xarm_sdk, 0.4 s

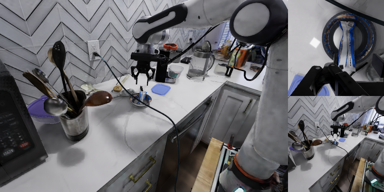R 590 -97 115, -10 16 -98, 87 49 -1, 60. Camera 167 512 476, 47 -72 -52, -81 -58 7
arm.set_servo_cartesian([589.5, -96.9, 115.0, -179.4, -10.7, 119.1])
arm.set_gripper_position(584)

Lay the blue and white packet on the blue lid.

arm.set_servo_cartesian([581.5, -88.6, 46.9, -180.0, -10.3, 118.3])
